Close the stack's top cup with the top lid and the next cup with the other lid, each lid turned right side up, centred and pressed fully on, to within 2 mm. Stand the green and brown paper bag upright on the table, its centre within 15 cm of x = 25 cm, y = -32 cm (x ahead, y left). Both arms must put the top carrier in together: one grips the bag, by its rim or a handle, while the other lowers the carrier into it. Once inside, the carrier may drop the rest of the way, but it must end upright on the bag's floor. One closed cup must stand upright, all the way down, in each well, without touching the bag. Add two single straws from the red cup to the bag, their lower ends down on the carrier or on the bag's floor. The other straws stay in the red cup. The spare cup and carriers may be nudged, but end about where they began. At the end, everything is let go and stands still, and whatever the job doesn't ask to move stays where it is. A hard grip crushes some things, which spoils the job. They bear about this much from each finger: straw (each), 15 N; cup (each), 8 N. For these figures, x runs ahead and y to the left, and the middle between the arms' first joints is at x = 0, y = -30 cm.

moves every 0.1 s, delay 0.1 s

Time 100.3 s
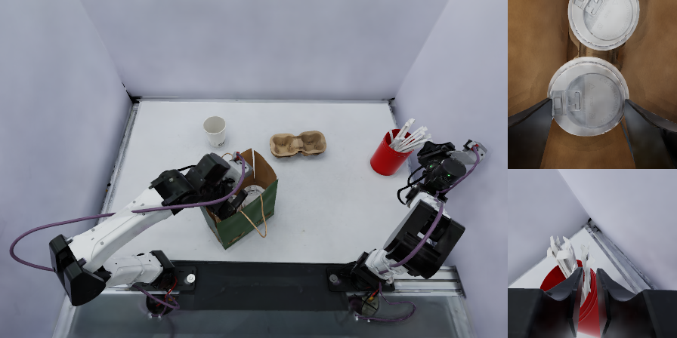C559 R641689390544504590577550461016 L478696340541584536569497427077

L502500500
hold
hold
hold
hold
hold
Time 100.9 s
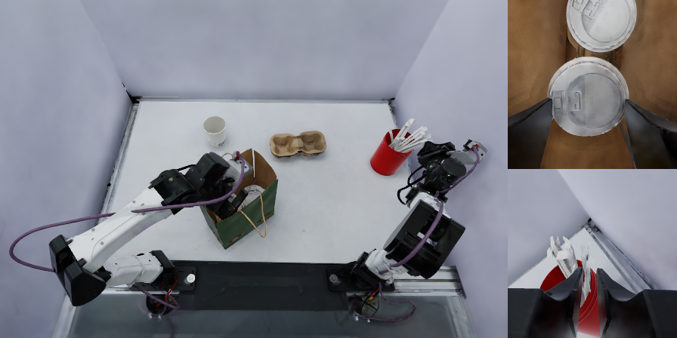C559 R641689390544504590577550461016 L479696340542584535568496427077

hold
hold
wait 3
L499506499
L499512499
L498518498499500500500
